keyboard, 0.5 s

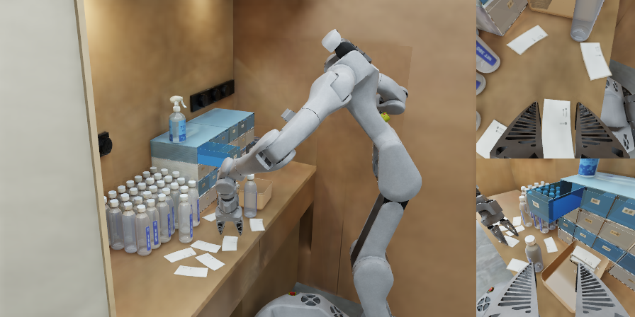R 148 729 2078, -71 65 -27, -35 0 94, 77. L -30 954 1743, 4 88 46, 100 0 -9, 70. Camera 991, 0 34 94, 100 0 0

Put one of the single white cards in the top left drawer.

R> x1 L> f17 s2 x6
